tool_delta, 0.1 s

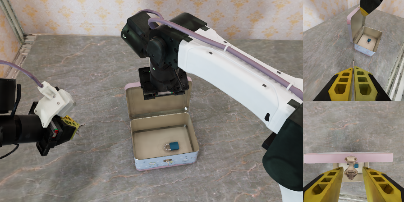R 17 512 433, -1 93 36, 99 -4 15, 39. L -189 528 345, 63 62 46, 59 0 -81, 0. Camera 697, -1 78 62, 100 2 0

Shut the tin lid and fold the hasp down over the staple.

R506496491504504502501 L500500500500500500499
